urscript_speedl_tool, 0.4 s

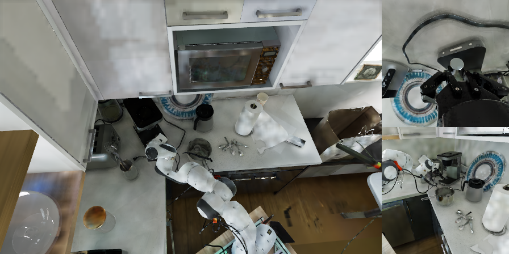R -235 1348 739, -6 75 66, -100 0 -9, 32. Camera 1439, 0 85 53, 100 0 0

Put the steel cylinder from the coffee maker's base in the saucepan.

speedl(in_tool([0.001, -0.088, -0.078, -0.30, 0.31, -0.25]), a=5)
rq_move(254)
